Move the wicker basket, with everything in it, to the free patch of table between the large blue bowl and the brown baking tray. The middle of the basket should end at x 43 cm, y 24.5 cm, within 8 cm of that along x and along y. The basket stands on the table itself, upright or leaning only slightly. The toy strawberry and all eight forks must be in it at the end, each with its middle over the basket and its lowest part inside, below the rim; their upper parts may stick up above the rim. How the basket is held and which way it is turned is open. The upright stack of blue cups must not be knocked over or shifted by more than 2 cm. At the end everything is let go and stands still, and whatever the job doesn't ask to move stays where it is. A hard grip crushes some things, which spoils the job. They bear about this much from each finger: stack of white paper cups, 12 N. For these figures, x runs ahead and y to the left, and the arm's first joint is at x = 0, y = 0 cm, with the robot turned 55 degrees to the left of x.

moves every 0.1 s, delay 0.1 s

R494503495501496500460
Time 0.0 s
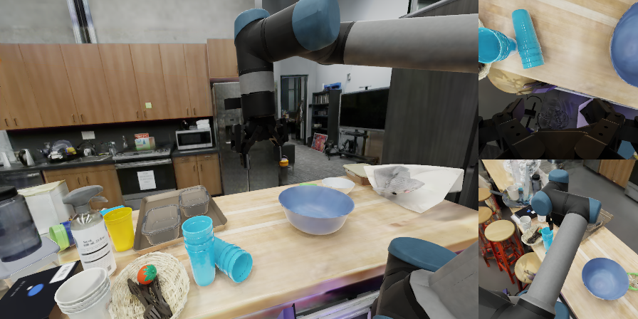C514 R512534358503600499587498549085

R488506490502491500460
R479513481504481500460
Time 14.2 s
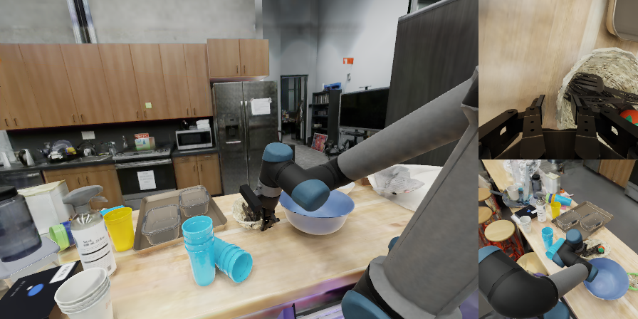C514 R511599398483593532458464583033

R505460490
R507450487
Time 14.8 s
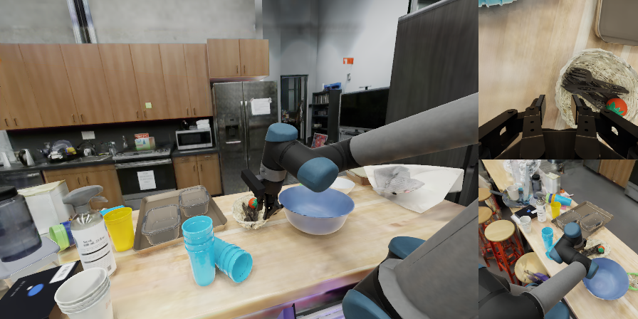C514 R514584393483593532458464583033

R505462490
R503475494
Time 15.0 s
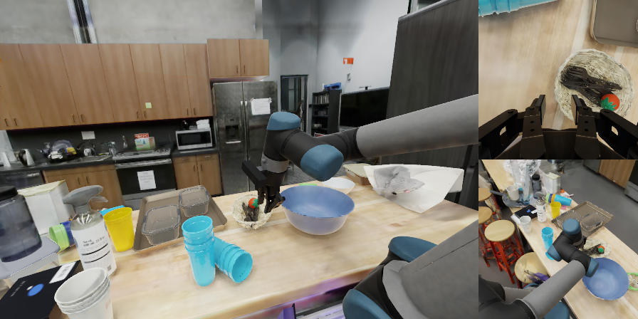C514 R515578391483593532458464583033

R502485497
R501491499
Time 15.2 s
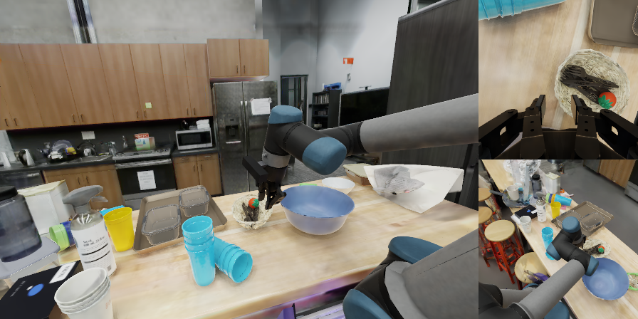C514 R515574390483593532458464583033

R500494500
R500495501
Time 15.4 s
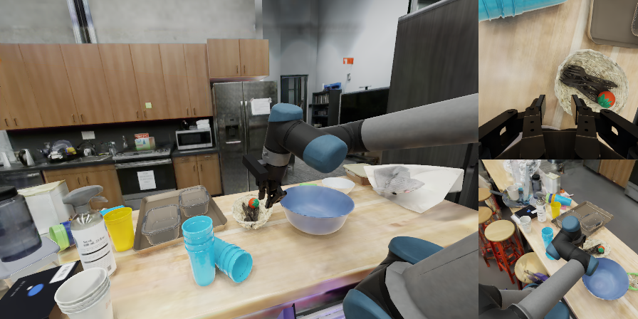C514 R515573390483593532458464583033

R500497501
hold
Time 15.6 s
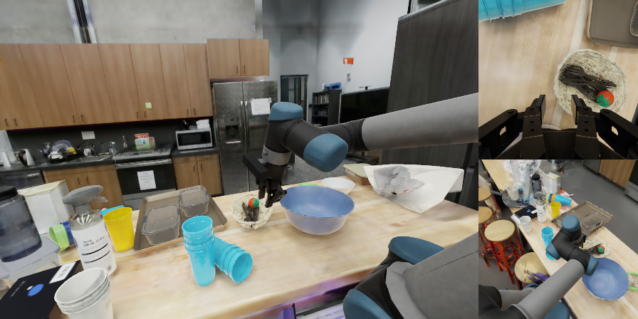C514 R515573390483593532458464583033

hold
hold
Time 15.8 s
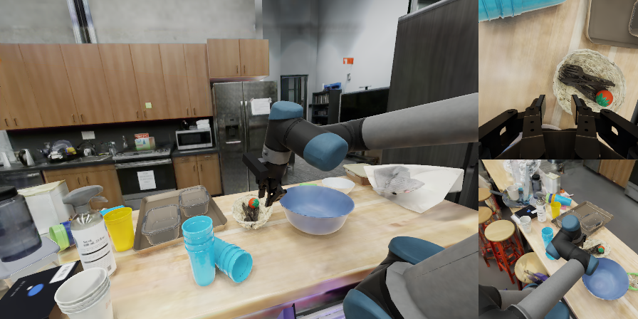C514 R515572390483593533458463583033

hold
hold
